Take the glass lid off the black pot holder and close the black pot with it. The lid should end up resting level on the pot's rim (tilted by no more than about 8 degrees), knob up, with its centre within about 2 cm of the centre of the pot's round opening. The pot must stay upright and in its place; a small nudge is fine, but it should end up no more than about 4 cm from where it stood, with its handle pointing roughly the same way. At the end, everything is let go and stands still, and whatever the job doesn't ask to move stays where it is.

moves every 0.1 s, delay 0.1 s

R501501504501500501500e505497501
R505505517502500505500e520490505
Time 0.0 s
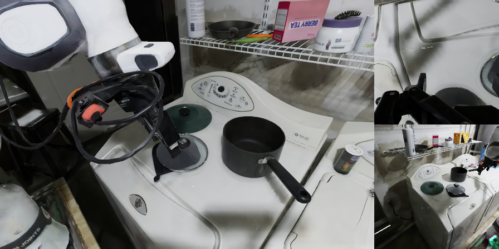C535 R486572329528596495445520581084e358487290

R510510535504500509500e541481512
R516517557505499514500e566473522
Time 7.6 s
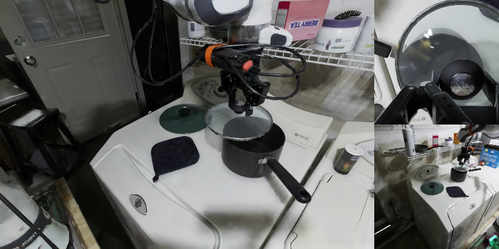C535 R534574368502600502442500582055e422485325

R529504501
R525504501
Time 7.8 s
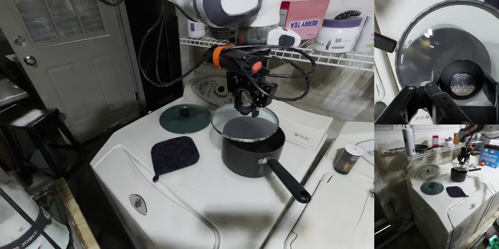C535 R538575367502600502442500582055e425487326

R521503501498500502490
R519503501498500502490
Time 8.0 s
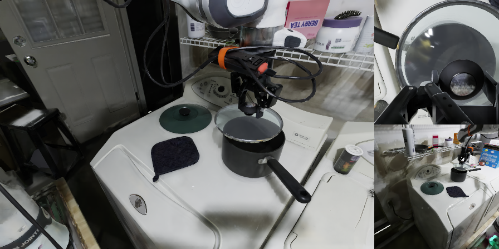C535 R540575367502600502442500582055e427488327

R518503502498500502490
R518503501
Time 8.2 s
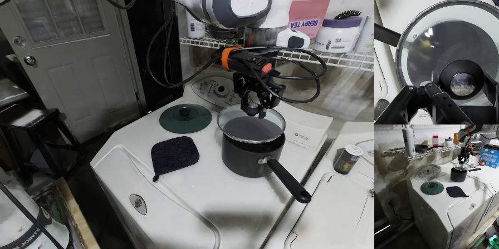C535 R542575366502600502442500582055e428488327

R517503501
R514503502
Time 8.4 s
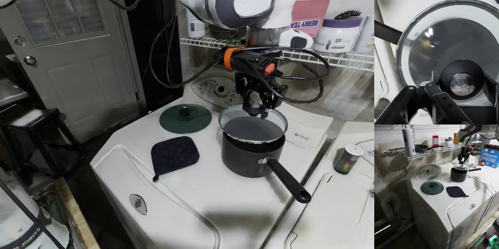C535 R543575366502600502442500582055e429489328

R511502503
R509502503
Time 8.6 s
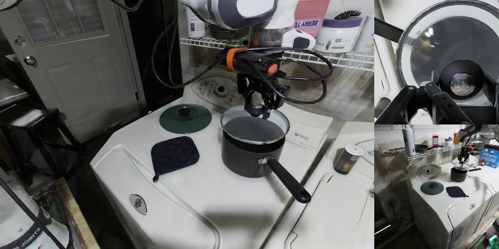C535 R544576366502600502442500582055e430489328

R508501503
R509500503
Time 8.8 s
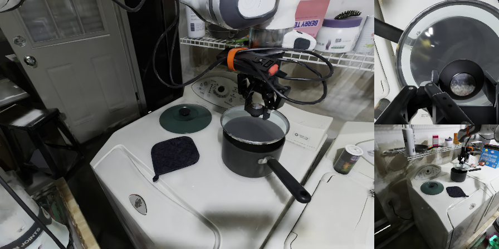C535 R544576366500600501442499582055e431490329

R509498503
R506496503
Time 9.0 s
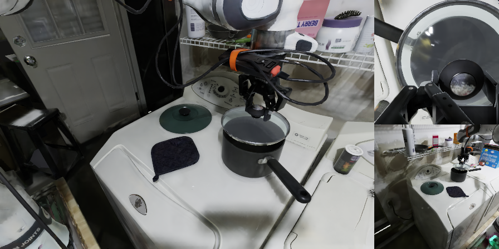C535 R545577366500600500442499582055e432491329

R503496503
R500496501
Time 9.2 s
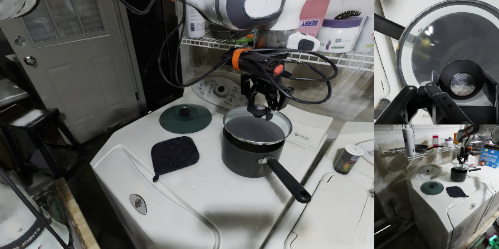C535 R546577367500600500442500581055e433492330

R499498500
R498499499
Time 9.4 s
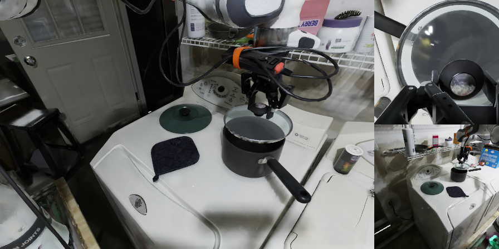C535 R547576367500600500442500581055e433492331

R498500499
R498500499
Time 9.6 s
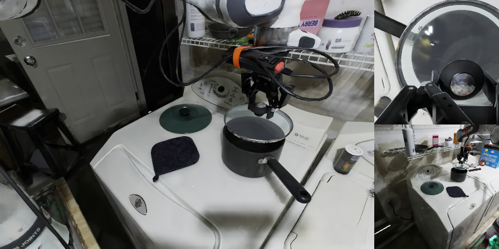C535 R547576367500600500442500581055e433492331

R498500499
R498500499
R498500499
R498500500
R498500500
R498500500
R498500499
R498500499
R498500499
R498500500
R498500500
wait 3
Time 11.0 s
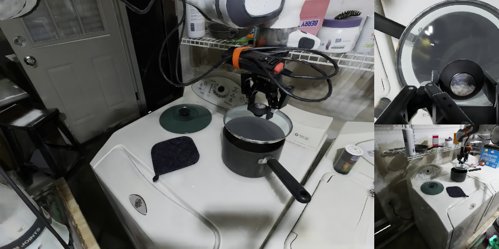C535 R546576367500600500442500582055e433492330

hold
hold
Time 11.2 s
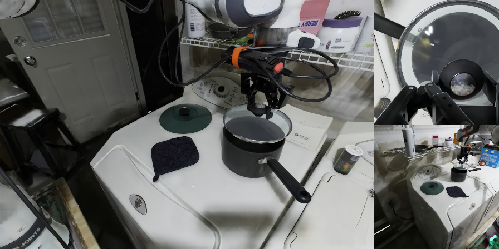C535 R546576367500600500442500582055e433492330

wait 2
R502507505
R503513509
R505518512
